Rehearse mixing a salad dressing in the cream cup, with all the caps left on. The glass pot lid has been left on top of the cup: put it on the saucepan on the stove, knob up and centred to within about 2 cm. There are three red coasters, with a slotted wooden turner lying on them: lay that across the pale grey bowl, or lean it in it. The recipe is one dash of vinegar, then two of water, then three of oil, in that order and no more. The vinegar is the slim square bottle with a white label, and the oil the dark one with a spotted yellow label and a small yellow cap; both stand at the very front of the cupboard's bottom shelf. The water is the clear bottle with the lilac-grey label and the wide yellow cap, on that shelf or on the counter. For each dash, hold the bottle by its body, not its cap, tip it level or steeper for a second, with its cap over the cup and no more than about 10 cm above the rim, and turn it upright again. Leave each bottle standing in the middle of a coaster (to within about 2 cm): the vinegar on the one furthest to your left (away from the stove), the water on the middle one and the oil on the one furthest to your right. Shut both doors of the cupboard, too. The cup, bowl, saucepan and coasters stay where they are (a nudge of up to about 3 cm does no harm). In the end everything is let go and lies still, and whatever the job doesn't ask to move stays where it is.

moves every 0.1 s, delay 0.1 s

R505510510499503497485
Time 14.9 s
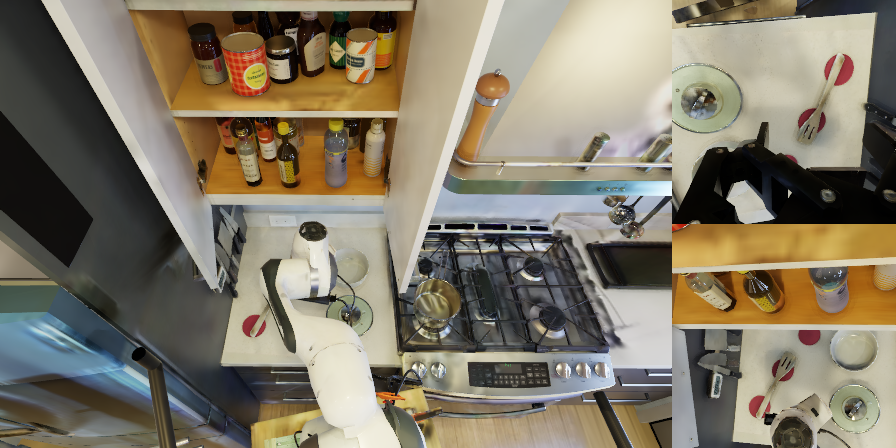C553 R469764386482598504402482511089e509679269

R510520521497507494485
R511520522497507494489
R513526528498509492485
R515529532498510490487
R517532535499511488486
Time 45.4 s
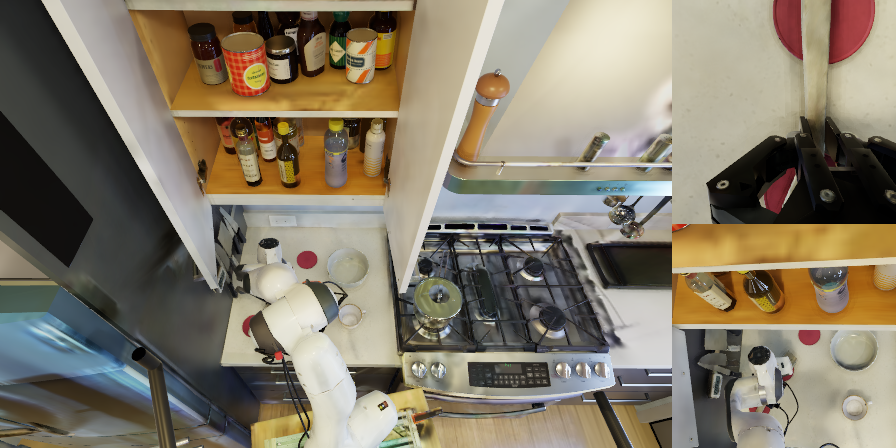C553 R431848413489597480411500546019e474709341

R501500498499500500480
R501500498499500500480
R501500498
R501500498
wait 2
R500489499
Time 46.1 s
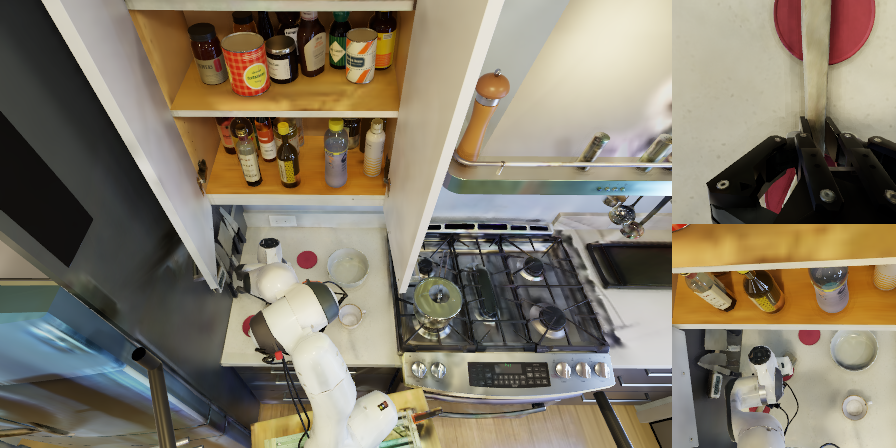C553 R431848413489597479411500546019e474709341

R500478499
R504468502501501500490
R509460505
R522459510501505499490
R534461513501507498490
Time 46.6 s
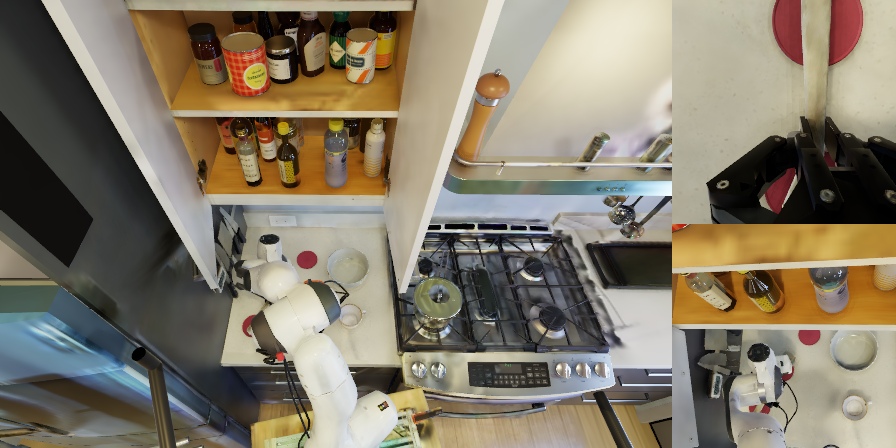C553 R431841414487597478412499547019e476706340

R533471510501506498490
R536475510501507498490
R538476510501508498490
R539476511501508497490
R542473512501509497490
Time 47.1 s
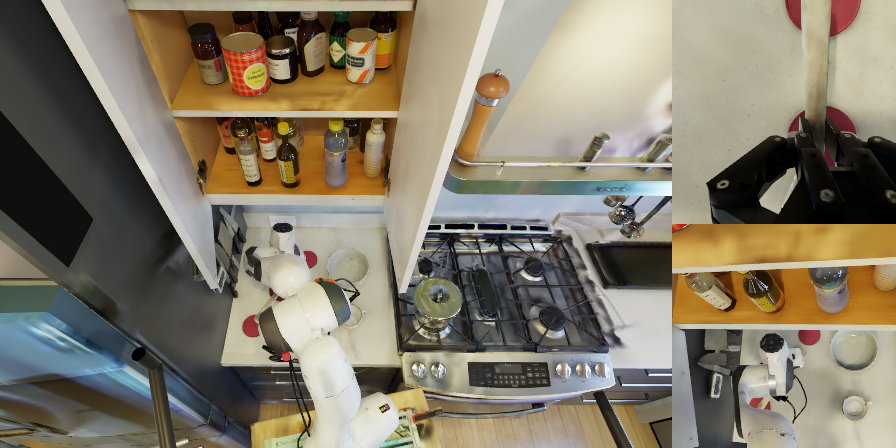C553 R444833421486597479416499554019e482703339

R543472513501509498490
R542472513501509498490
R543477514501510498490
R544482515501511498490
R541487515501510498490
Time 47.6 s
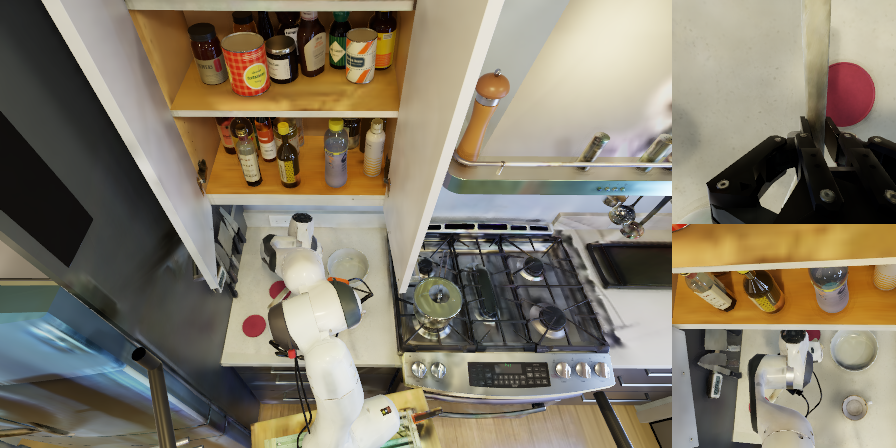C553 R459827428484597481422499562019e488700339

R541490515501511498490
R541492516501511498490
R542493518500512498490
R530494514500509499490
R531495516500510499490
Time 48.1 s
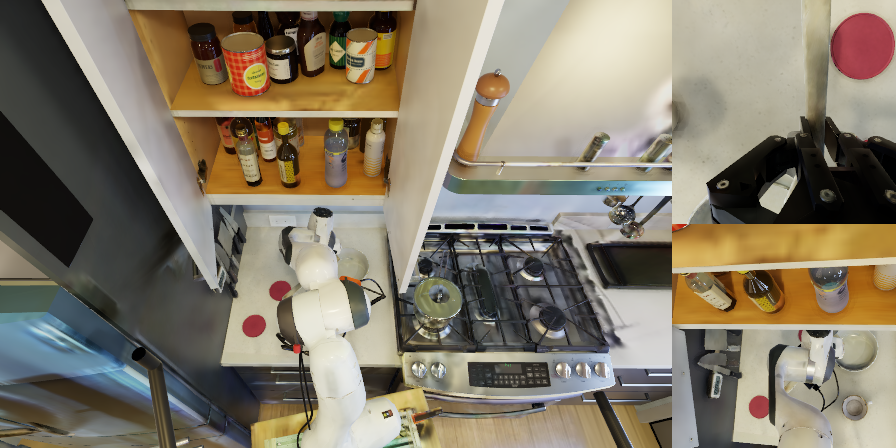C553 R475825433482597483429500571019e492700341

R533496518501510499490
R539497521501512498490
R530498517500509498490
R532498518500510498490
R533498520500511498490
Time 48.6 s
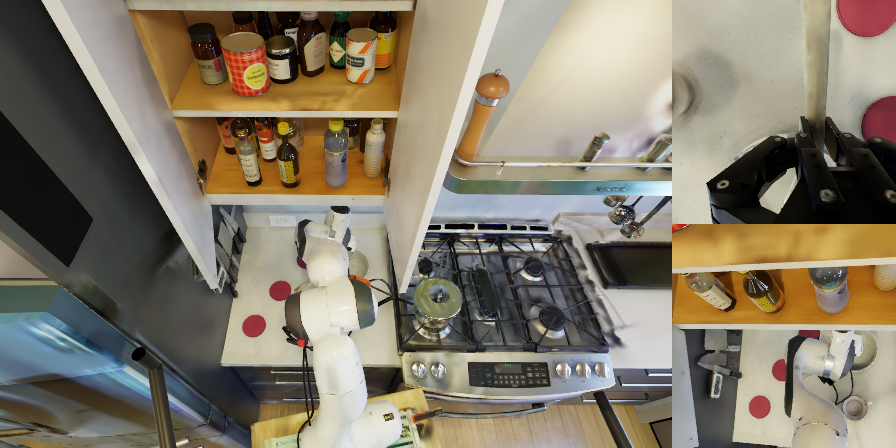C553 R488824438481597485436499577019e496702343

R538498522500512498490
R543498523500512498490
R545499524500513498490
R536499521500511498490
R531501519500510498490
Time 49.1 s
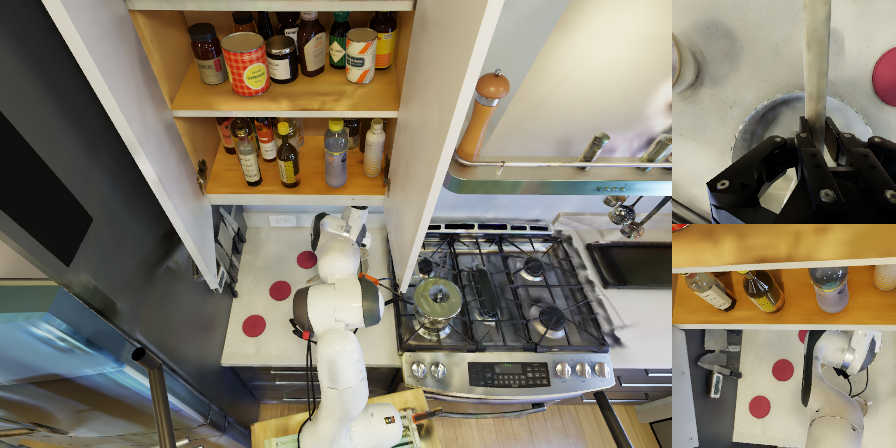C553 R503824445479597487446499584019e501705347

R525502518500509498490
R522502516500508498490
R515507513500506498490
R509509510500505498490
R504511508500504498490
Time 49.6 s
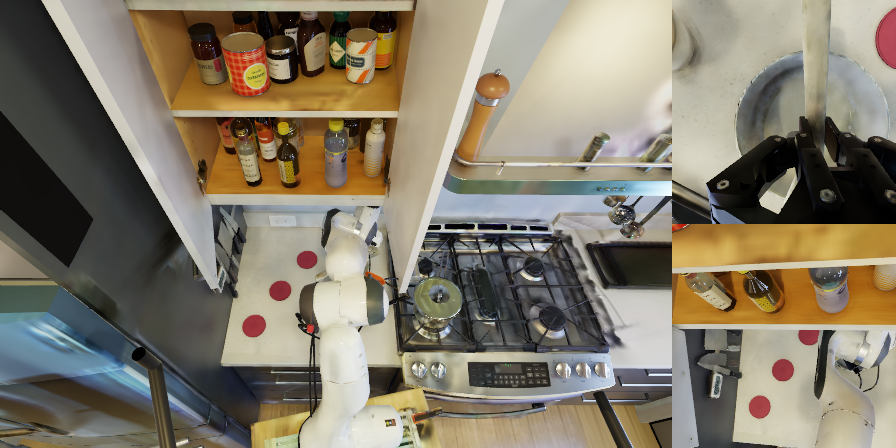C553 R510826448478597488451499587019e503708350

R502510507500503498490
R502509507500503498490
R502508507501503498490
R502508508501503498490
R502507508502503498490
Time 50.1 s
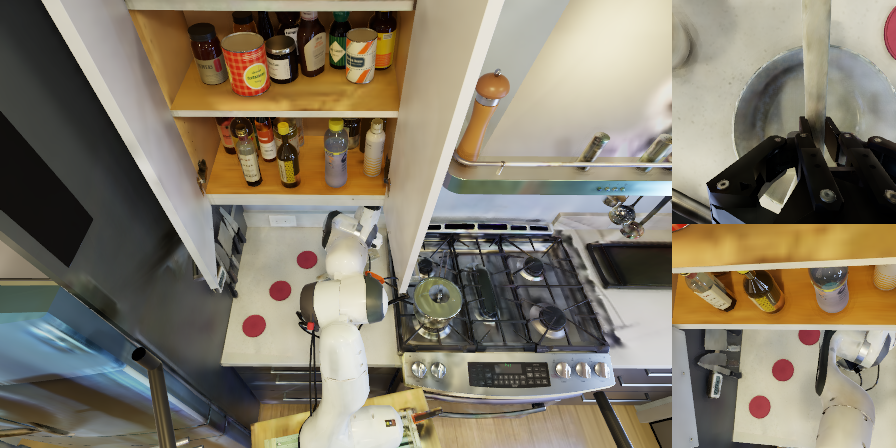C553 R510830448478597487451501587019e503710352

R502504509502503498490
R502502509502503498490
R502500509502502498490
R502500509503502498490
R502499509502503498490
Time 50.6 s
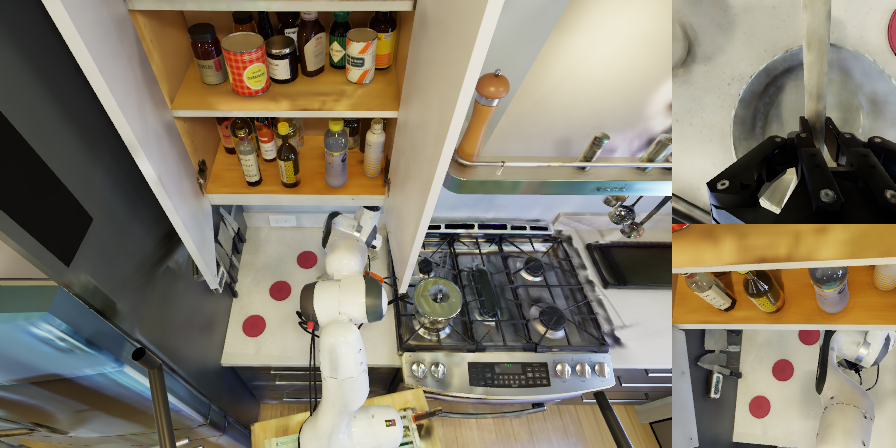C553 R510832448478597486451501587019e503711352

R502499509502503498490
R502500507502502498490
R502500505
R501501503
hold
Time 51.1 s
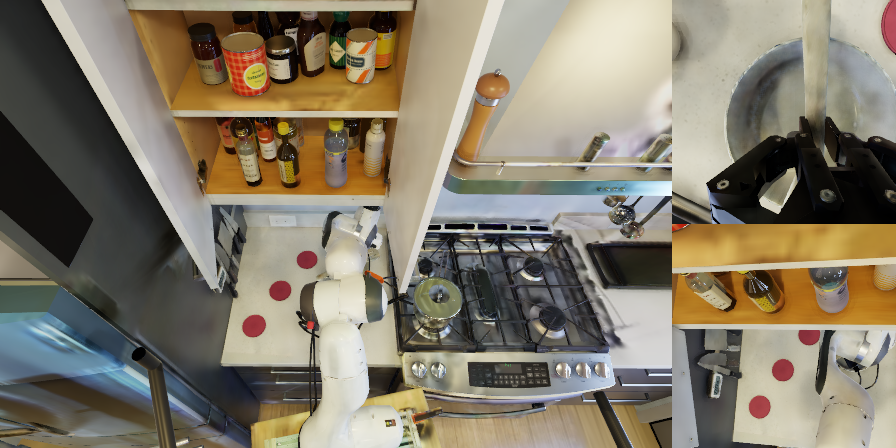C553 R510831450479597489453500588019e503711352

hold
hold
hold
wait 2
R501500499500500499529
R501500499500500499529
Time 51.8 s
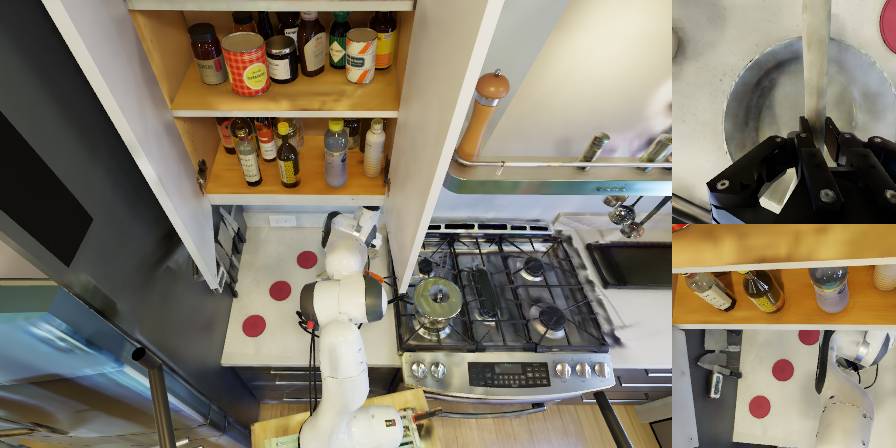C553 R510831450479597489453500589019e503711353

R501500499500500499528
R501500498500500500520
R501500498500500500511
hold
hold
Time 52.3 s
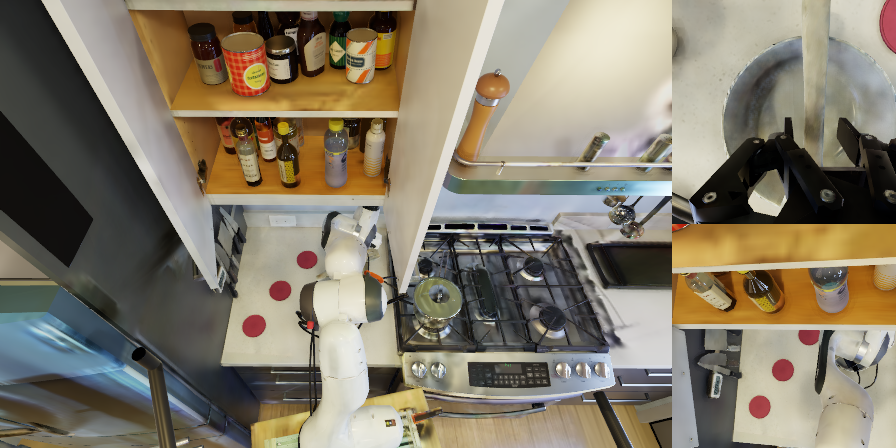C553 R510831450479597489453500588048e503711352

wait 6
R500487499
R500475499
R491470497500502502500
R482468493501503505500
R468474486501506509500
R455481481501508512500
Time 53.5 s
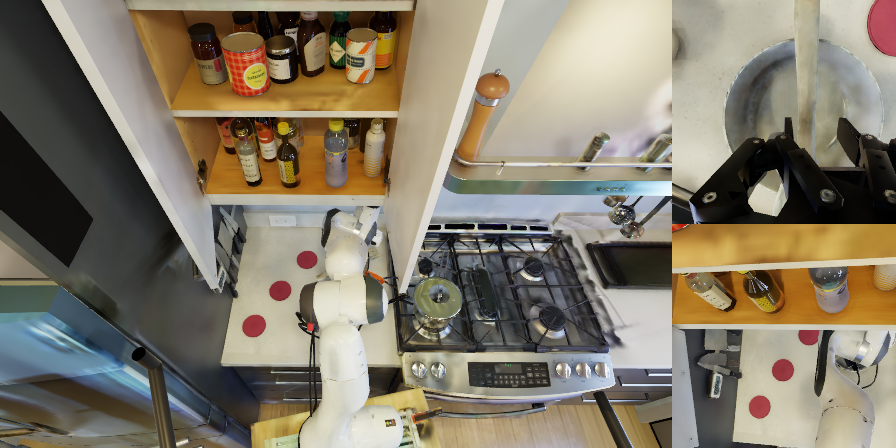C553 R509825451478597492455497590048e503708350

R455487481502508512500
R452489481503510513500
R451489481504511514500
R448488480505512515500
R462488484504509511500
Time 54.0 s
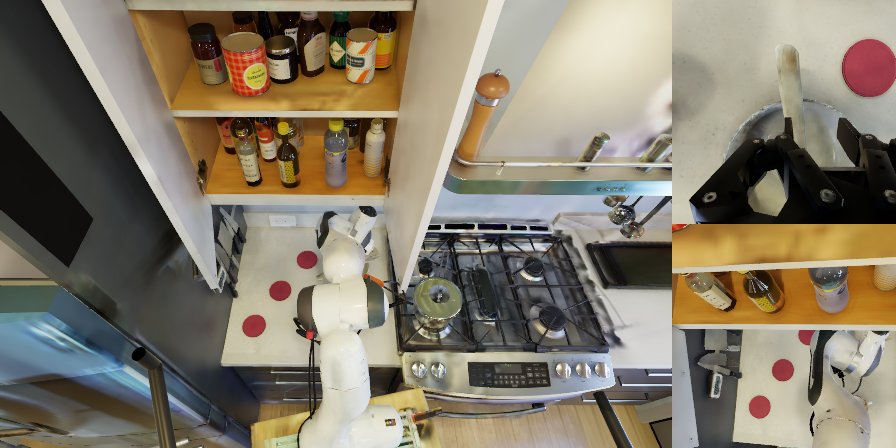C553 R493823445463593498467489594048e502702344

R462485483504509511500
R460482483505510512500
R456480482506511513500
R454476480506511514500
R455472478506511514500
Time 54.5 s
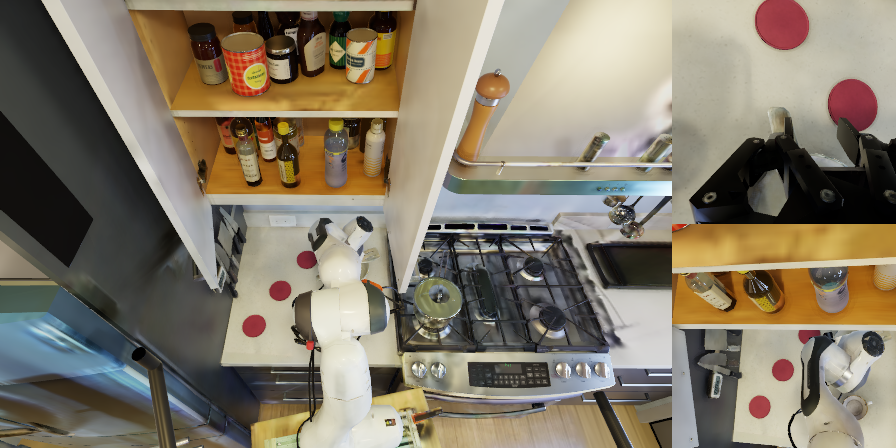C553 R478820440451587507482482597048e502696337

R458470479506511514500
R459460477507513516527
R459450475507516517527
R465436475505518518526
R471425474504519518517
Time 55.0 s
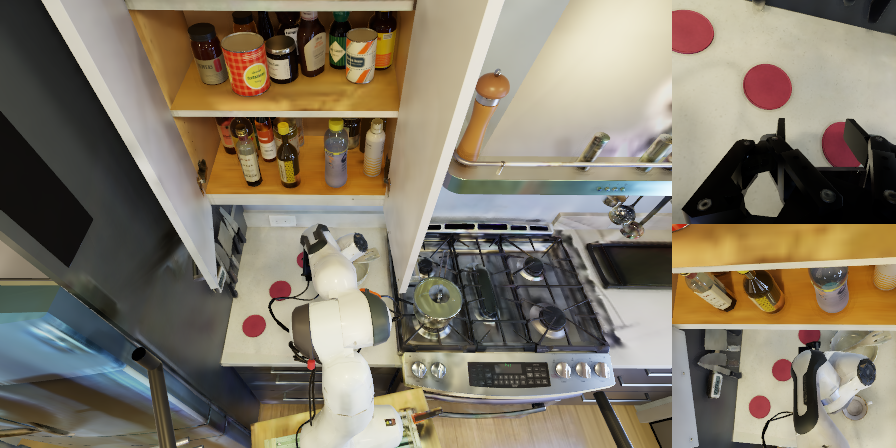C553 R463808434438575522505476597069e502688325

R480416476503519518509
R486412478501520518500
R490411481500520518500
R492411483500520517500
R492412486500520517500
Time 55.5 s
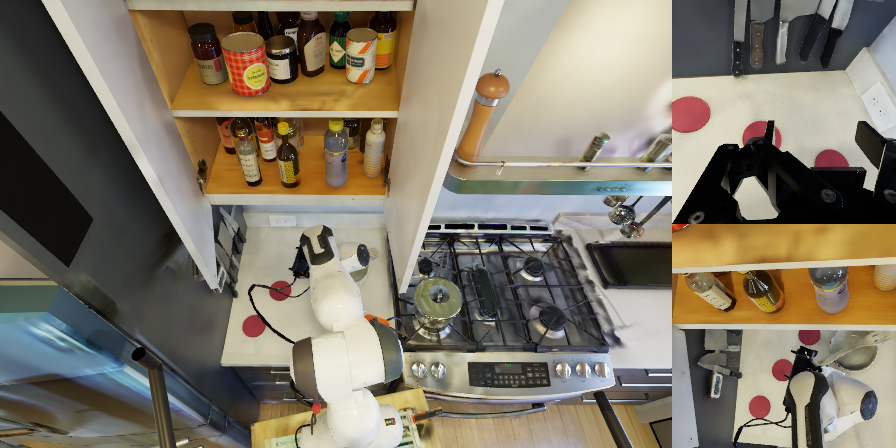C553 R459780428431561538532479592078e505680303

R492412488500521517500
R491412491501521517500
R490413493501521517500
R488414495502521516500
R486415497503521516500
